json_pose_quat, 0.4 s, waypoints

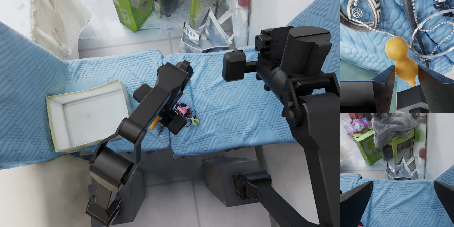R 358 -230 284, 77 -1 -64, -1 -100 0, 86. L 265 37 37, -21 29 -93, -77 -64 -2, 27. Camera 149 8 776, 16 -3 -99, -15 -99 1
{"right": {"position": [0.358, -0.230, 0.284], "rotation": [0.003, 0.906, -0.002, 0.423], "gripper": 0.086}, "left": {"position": [0.265, 0.037, 0.037], "rotation": [0.088, -0.890, 0.417, 0.160], "gripper": 0.027}}

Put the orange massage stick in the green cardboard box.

{"left": {"position": [0.272, 0.029, 0.118], "rotation": [0.034, -0.938, 0.341, 0.052], "gripper": 0.016}}
